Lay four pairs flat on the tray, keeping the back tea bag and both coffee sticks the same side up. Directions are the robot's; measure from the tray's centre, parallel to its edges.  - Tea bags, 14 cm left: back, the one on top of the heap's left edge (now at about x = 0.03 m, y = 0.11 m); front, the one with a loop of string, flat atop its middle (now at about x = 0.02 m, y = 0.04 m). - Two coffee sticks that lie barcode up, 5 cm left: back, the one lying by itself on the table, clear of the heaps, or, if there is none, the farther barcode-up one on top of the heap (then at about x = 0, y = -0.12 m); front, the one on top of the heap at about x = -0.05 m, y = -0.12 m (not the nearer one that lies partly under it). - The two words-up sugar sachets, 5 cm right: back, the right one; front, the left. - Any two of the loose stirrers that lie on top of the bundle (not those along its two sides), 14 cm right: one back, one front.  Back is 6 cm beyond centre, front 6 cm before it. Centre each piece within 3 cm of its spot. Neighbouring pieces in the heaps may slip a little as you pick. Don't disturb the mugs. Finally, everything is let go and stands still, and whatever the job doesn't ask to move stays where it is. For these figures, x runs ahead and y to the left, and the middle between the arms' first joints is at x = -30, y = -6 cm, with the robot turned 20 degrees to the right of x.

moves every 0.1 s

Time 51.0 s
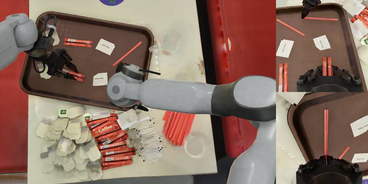C574 R493814358507587549408487536005e565704296 L446810351545588487472500404024e392680302

R497503501e502509498 L498505502
R497503501e502510498 L498505502
R498504499 L498504503
R501502501500500501514 L499502502500500500514
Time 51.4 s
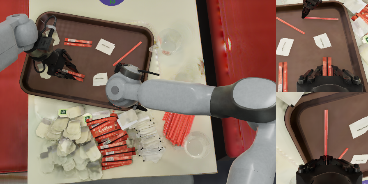C574 R492815359507587549407487535006e565707296 L445812352545588487472500404026e392682302

R500501501501500501510 L499501501500500500513
R501501500501500500506 L500500500500500500510
hold
hold
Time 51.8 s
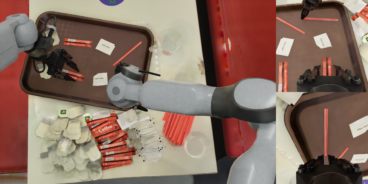C574 R492815359506586550407486535014e565707295 L445812352545588487472500404037e392681302

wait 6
R499491500 L499491500
R500481499 L499482499
R501471499500501501540 L499474498500500500540
R502466499500501501540 L500471494500500500540
